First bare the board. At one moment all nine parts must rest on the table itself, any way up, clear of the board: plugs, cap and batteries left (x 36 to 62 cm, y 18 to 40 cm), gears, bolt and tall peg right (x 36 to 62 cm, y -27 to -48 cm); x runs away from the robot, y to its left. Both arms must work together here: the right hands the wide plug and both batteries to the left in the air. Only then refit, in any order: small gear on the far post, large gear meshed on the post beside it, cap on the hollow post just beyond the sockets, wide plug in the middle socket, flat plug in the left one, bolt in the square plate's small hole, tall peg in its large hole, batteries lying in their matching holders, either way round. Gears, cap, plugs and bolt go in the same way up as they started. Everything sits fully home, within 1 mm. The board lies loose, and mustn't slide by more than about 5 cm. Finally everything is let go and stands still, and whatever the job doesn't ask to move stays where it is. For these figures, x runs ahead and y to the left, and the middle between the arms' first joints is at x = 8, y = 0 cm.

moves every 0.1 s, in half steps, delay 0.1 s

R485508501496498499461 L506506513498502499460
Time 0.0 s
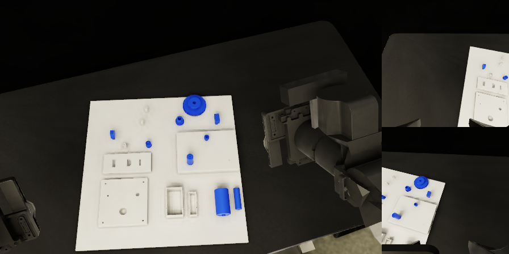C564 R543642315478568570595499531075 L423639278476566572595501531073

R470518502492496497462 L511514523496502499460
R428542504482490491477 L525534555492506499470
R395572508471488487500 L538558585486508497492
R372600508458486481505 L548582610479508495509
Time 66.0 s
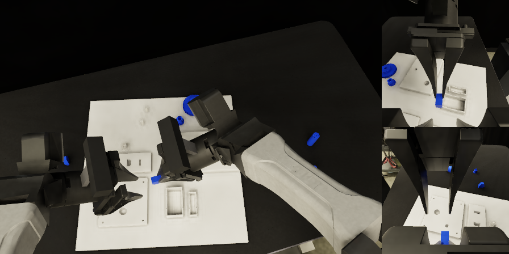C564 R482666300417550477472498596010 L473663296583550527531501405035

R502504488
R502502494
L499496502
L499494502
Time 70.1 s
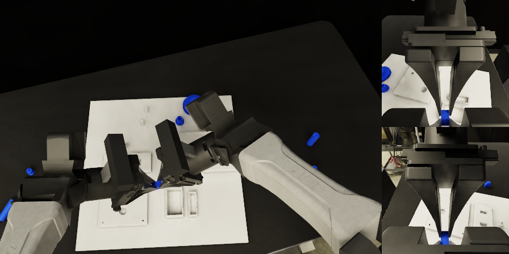C564 R482667298418551474470501596033 L480667298583549526530498405010

R501498498 L501494504
R517500506 L485494501
R534502512 L469492498
R555504524498508495500 L432494482502498501491
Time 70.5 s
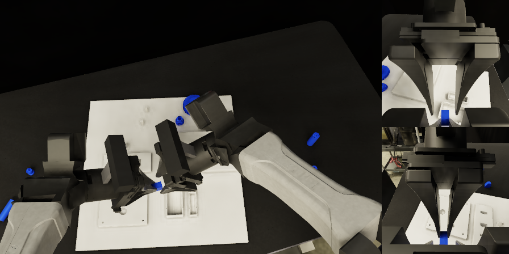C564 R482667298418550473469500595035 L480668298583549526530498405010

R573508539496516492500 L397496468502496501491
R561510556493536485500 L369496451503488499491
R539514563491552478500 L361494436503486497491
R519518579488572468500 L365492425503486497491
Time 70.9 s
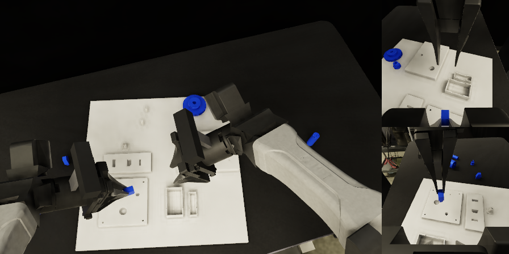C564 R490668305417553482482505598035 L458671294579552533540498408010

R511520601488588462500 L371484420505486498491
R510522616489600460500 L376478424507488498491
R506522627489606460500 L378478425509488499491
R512530629487610457500 L397492438509490499491
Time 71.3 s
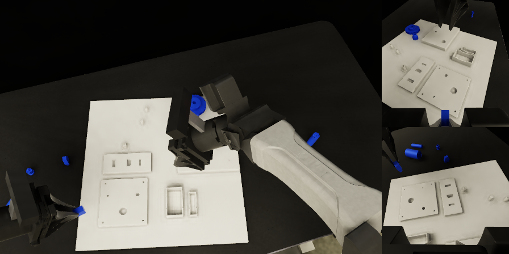C564 R490669319426566509522511597035 L434672282573553543552497415010

R519536626484612456500 L412506454509494499491
R527538616484610456500 L445540474509500499491
R537542598479608457500 L468566489508502501491
R545546571479594458500 L488568498508504501491
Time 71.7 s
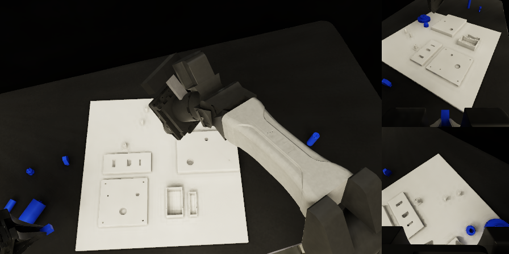C564 R487671337444576534561509579035 L423677276571552548557497418010

R549550547478582460500 L493566502508504503491
R552558516480558467500 L488546511511502506491
R547562498484540473500 L485530514513502507491
R543552486486526478500 L485514514513502507491
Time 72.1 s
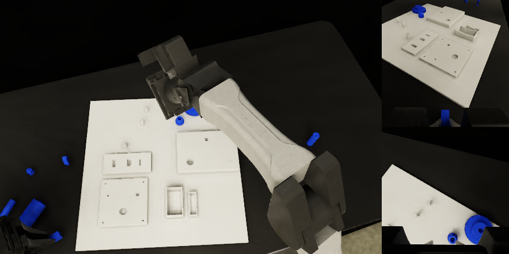C564 R489675347468584545585504552035 L424688275573551546556495417010

R534540489489516483500 L485508512511500506491
R527536488490512486500 L488502509509500505491
R526534488490510486500 L491500507508500503491
R525532490492508487500 L492498506508500503491
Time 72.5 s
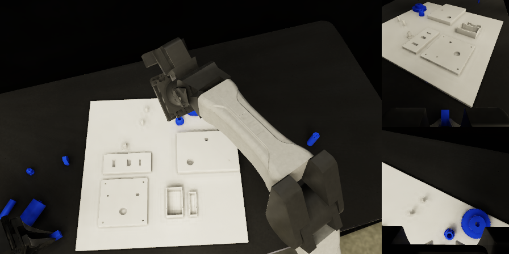C564 R490676347471585545587504549035 L423689275572551546555497417010

R524532492492508487500 L492498506506500502491
R520526492494506487500 L492498504
R515520493494504492500 L494498504
R508508496 L497498503
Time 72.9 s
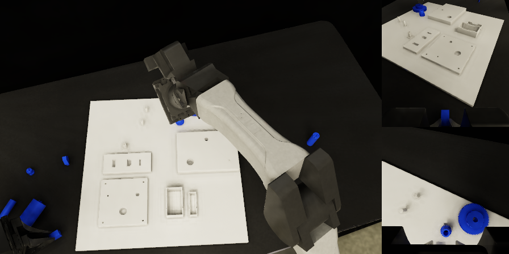C564 R493681346478588542589500546035 L422689276572551547555499417010

L499498504
R499494502
R497494501
R497494501
R497494501
R497496501
R497496501
R497496501
R497496501
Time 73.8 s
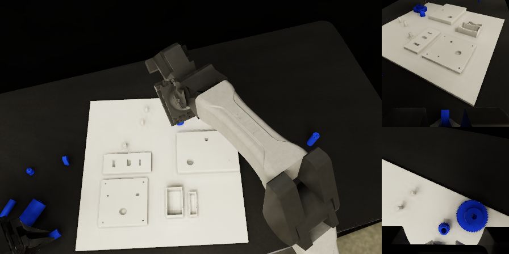C564 R493681346479588542589500546035 L422689276572551547555500417010

R497496501
R497504508 L500502500
R497514514 L500508500
R494528517 L500508500
R492540523 L501506498
R490544522 L501502498501500498523
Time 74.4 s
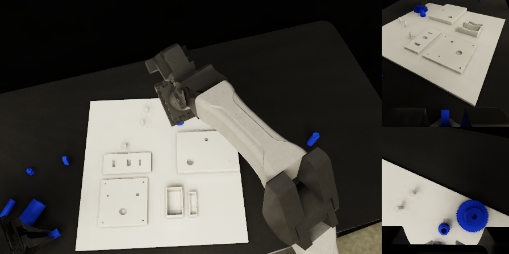C564 R493683346479589541589500546035 L422689276572550548555500417010

R490540522 L501500498500500500523
R491524520505498504500 L501500498500500500521
R492514516507498505500 L503498499
R495514513 L501486496
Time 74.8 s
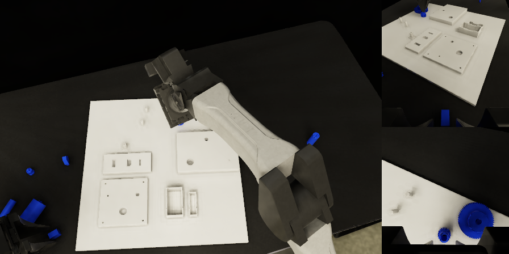C564 R492686347479588542589500546035 L422689276572550548556500417033

R499516510 L499476496
R499514508 L498452495
R500512506 L494430494
R501512504 L496426494
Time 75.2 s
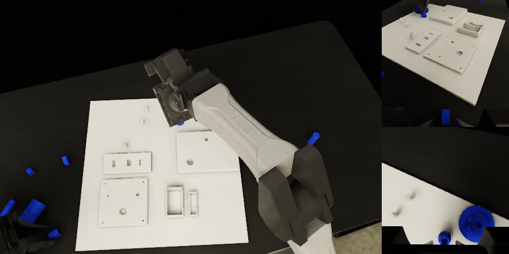C564 R491686348478587543589500546035 L421687276572550548556500417032

R502510501 L501430492
R499504502 L506446489
L508460488
L506468489
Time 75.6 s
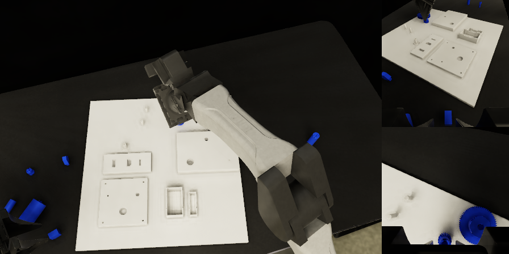C564 R491688348478587543589500546035 L420682276572550548556500417032

L505470493
L504470495
L504470495
L501474496
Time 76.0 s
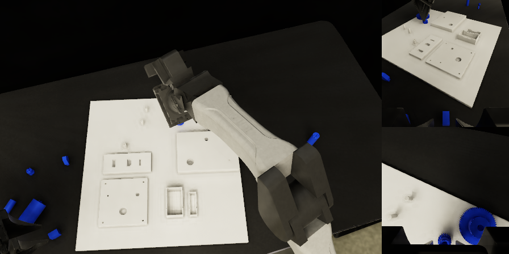C564 R491688348477587544589500547035 L421681276572550548556499417032

L501482498
L501494498
hold
hold
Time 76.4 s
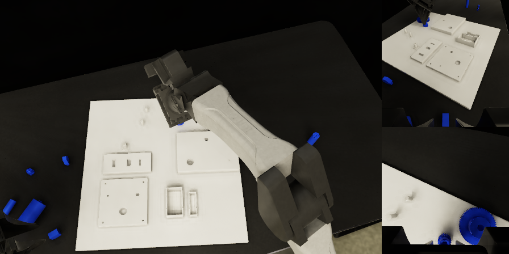C564 R491688348477587544588500547035 L421678275572550548556501417032

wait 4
R500500500500500500483
R500500500500500500483
R500500500500500500477
R500500500500500500485
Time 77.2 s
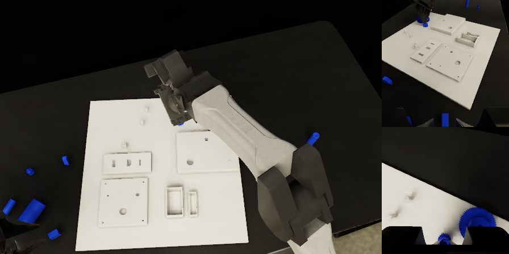C564 R491688348477587544588500547014 L421678275572550548556501417032

R500500500500500500488
R500500500500500500488
R500500500500500500488
hold
R500488500
R500476500
R502440501
R503406499
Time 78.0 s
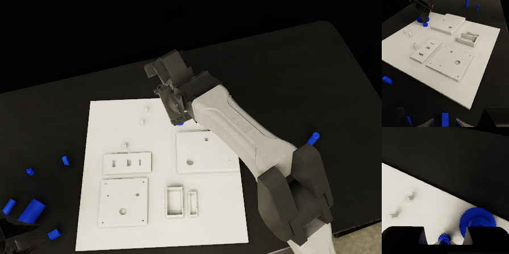C564 R491686348478587543588500547013 L421678275572550548556501417032

R528392493500506500490
R555400481498510499490
R613438463493520495490
R655446457497528497490
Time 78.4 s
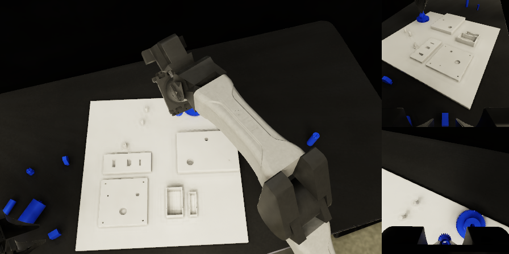C564 R494678348479588543589500545013 L421678275572550548555501417032

R682442460502536501490
R674432483514538507490
R662432498522538510490
R656442496524536511490
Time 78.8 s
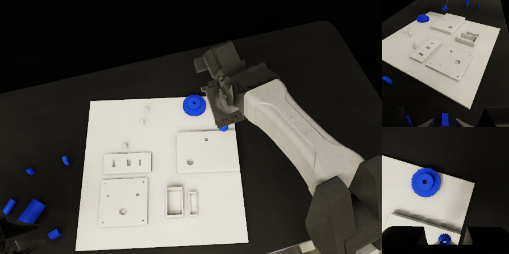C564 R522677339489592538595498531013 L421678275572550548555501417032

R637458496521532507490
R623470495519528507490
R582506503520518505490
R549538507518510504490
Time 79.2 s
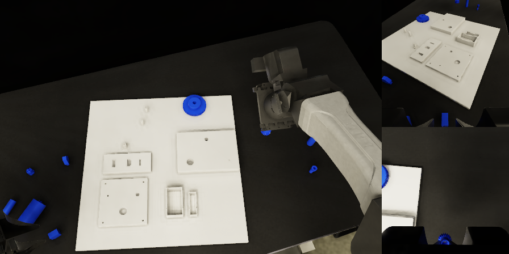C564 R548678336497591542599499510013 L421678275572550548555500417032

R517548512518502504490
R502542520518500504490
R496522528520498505490
R496512530518500504490
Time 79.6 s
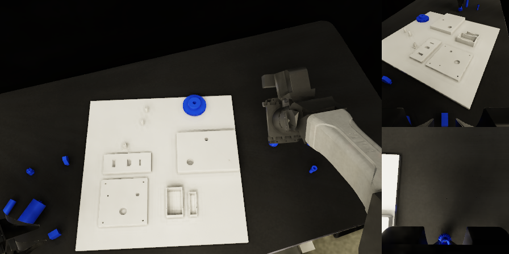C564 R551688334498590544600498509013 L421678275572550548555500417032

R496506522513500505490
R499502515509500503490
R499500508506500502490
R500498506
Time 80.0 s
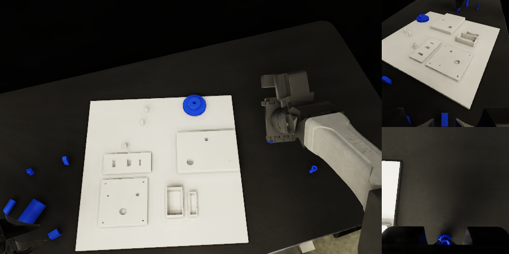C564 R550689337497588547600499509013 L421678275572550548555500417032

R501498504
hold
hold
hold
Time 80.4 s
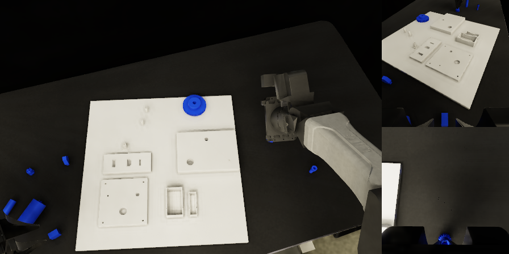C564 R550689337497587548600499509013 L421678275572550548555500417032

hold
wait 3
R502502501
R500508500
R500506500
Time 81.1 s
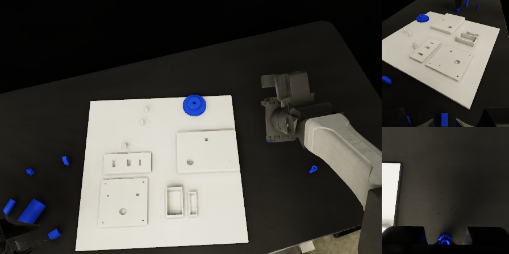C564 R550689337496587548600499509013 L421678275572550548555500417032

hold
R498502499499500502523
R498500499499500502523
R498498499499500502521
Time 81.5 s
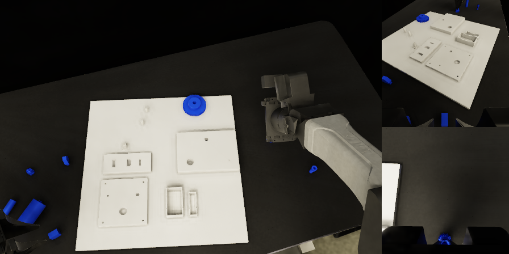C564 R550689337496587549600500509035 L421678275572550548555500417032

hold
R501484498
R501470498
R499446496
R496420492
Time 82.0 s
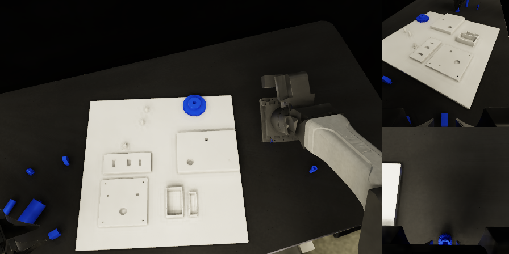C564 R550690337496588548600500509035 L421678275572550548555500417032

R494410498503500499516
R490406503506498500516
R463424515506494500506
R438444520504488499500
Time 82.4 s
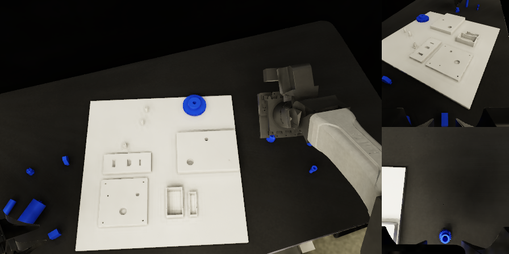C564 R550683338495588548600500509052 L421678275572550548555500417032

R398458536504482499500
R367478546503476499500
R353496550498474499500
R356502547496474499500
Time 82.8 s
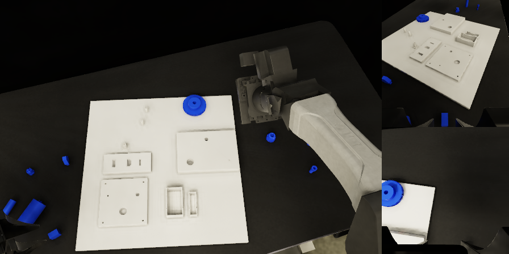C564 R534676346488584553598501521051 L421678275572550548555500417032

R368496544499478497500
R372490544501478498500
R393494532499480497500
R412502520497482497500
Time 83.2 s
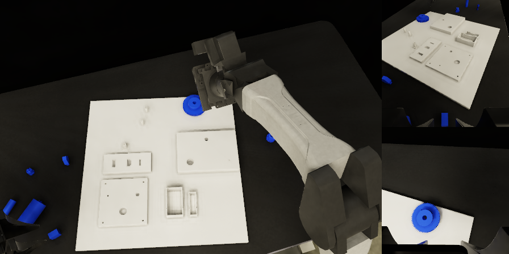C564 R509676358479582554593501536051 L421678275572550548555500417032

R451518500494488494500
R477530488490494492500
R490526481490496492500
R493516485491498495500
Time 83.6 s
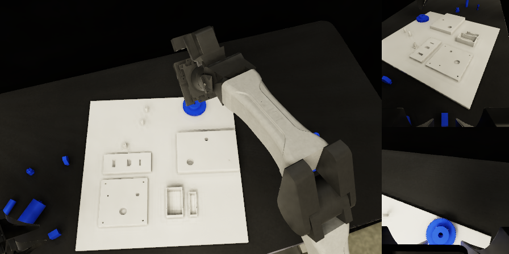C564 R503679360477582553592501539051 L421678275572550548555500417032

R492508487493498495500
R489504488495498496500
R489504488495498496500
R489504488495498496500
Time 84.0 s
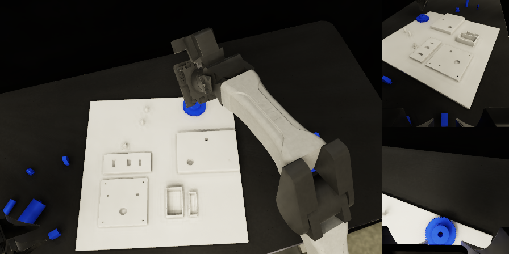C564 R504680359478583552592500539051 L421678275572550548555500417032

R491502488
R493500491
R498500495
hold
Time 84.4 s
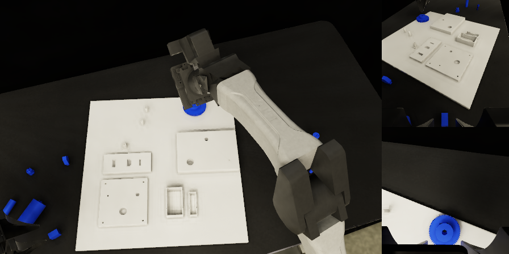C564 R502680357478584549591500541051 L421678275572550548555500417032

R503500503
R503500503
R503500503
R503498503
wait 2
R501508509
R501516515
R497530520
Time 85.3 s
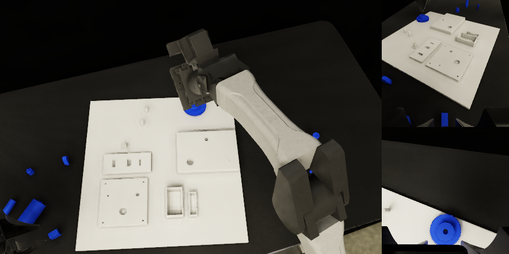C564 R502681358478585549591500541051 L421678275572550548555500417032

R495540521
R495536520
R493526521508500503500
R493510521509500505500
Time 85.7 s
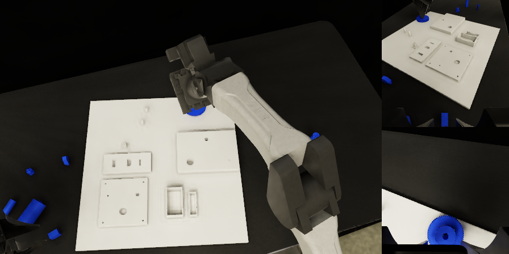C564 R501687358479586547591500541051 L421678275572550548555500417032

R496506518509500505500
R498508512
R502510507
R502510505
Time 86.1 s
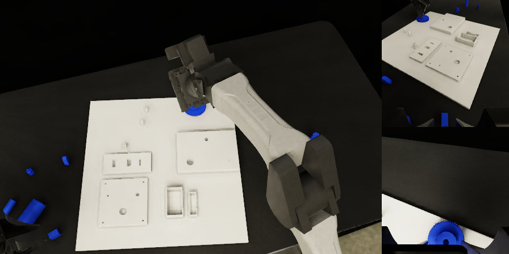C564 R501687360478584549591500541051 L421678275572550548555500417032

R502510505
R503506503
R502498507
R502494507
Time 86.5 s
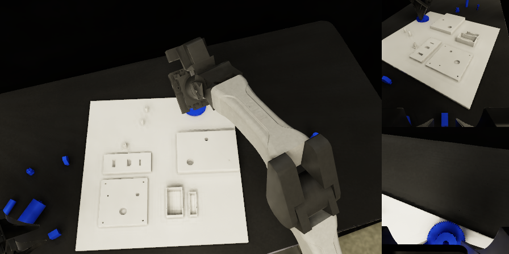C564 R501689360478584549591500541051 L421678275572550548555500417032

R503494503
R504496501
R504496499
R503494499
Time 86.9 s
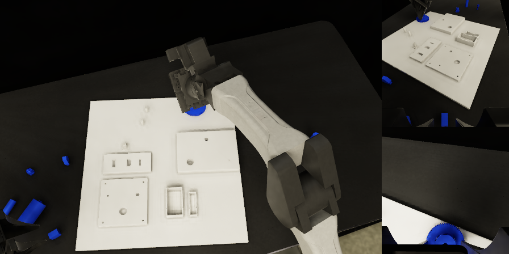C564 R501689361478584550591500540051 L421678275572550548555500417032

R503494499
R503494499
R503496499
R503494499
R501494498
R501494498
R500498500500500500482
R500500500500500500482
R500500500500500500478
R500500500500500500484
